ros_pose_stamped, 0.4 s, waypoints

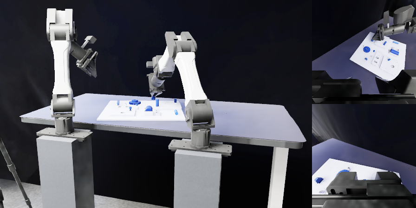R 537 58 55, 77 44 -46, 49 -87 -1, 12. L 388 334 171, 52 -55 -65, -71 -70 2, 74. Camera -881 -338 343, 94 25 -22, 26 -97 0
right_pose: {position: {x: 0.5366, y: 0.0584, z: 0.0546}, orientation: {x: -0.826, y: -0.215, z: -0.502, w: 0.137}}
right_gripper: {position: 0.0120}
left_pose: {position: {x: 0.3880, y: 0.3336, z: 0.1714}, orientation: {x: 0.839, y: -0.348, z: 0.382, w: 0.169}}
left_gripper: {position: 0.0740}

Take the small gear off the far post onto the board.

right_pose: {position: {x: 0.5329, y: 0.0562, z: 0.0330}, orientation: {x: -0.832, y: -0.222, z: -0.491, w: 0.135}}
right_gripper: {position: 0.0000}
left_pose: {position: {x: 0.3878, y: 0.3335, z: 0.1714}, orientation: {x: 0.840, y: -0.348, z: 0.381, w: 0.170}}
